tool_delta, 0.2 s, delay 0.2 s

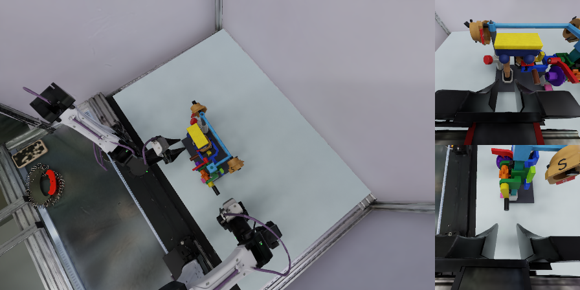R 31 813 -20, -46 50 73, 84 -2 54, 45. L -156 819 223, 82 15 55, 55 1 -83, 36. Camera 955, 0 97 26, 100 0 0

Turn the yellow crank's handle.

R498498501501500501501 L500500500500500500501
